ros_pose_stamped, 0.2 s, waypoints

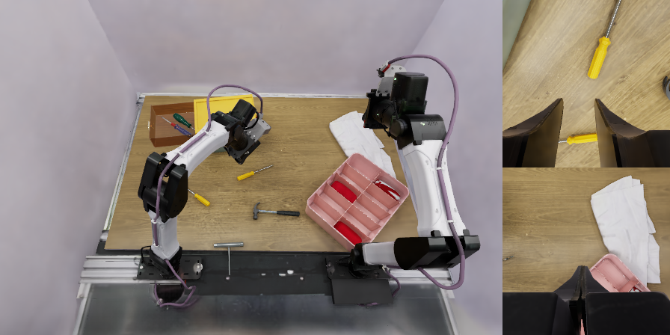R 368 -289 340, 81 3 -58, 4 -100 0, 0. L 358 82 123, 26 -26 -93, -76 -65 -4, 31. Camera -156 50 961, 49 -1 -87, 0 -100 1
right_pose: {position: {x: 0.3676, y: -0.2895, z: 0.3401}, orientation: {x: -0.889, y: -0.018, z: -0.458, w: 0.008}}
right_gripper: {position: 0.0000}
left_pose: {position: {x: 0.3578, y: 0.0823, z: 0.1226}, orientation: {x: 0.891, y: -0.415, z: 0.176, w: 0.062}}
left_gripper: {position: 0.0313}

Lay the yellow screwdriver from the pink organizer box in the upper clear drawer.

right_pose: {position: {x: 0.3677, y: -0.2895, z: 0.3401}, orientation: {x: -0.888, y: -0.017, z: -0.460, w: 0.006}}
left_pose: {position: {x: 0.3477, y: 0.0503, z: 0.0866}, orientation: {x: 0.830, y: -0.529, z: 0.150, w: 0.089}}
